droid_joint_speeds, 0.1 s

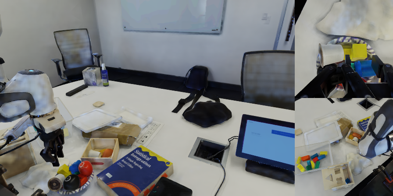R joints 13 29 -1 -153 32 181 41, 373 36 110, -1 0 -100, 88 47 -1, 41. Camera 38 -536 631, 79 43 -44, 46 -89 -3

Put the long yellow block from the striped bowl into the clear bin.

[0.01, 0.01, 0.01, 0.01, 0.09, 0.01, -0.07, 0.54]
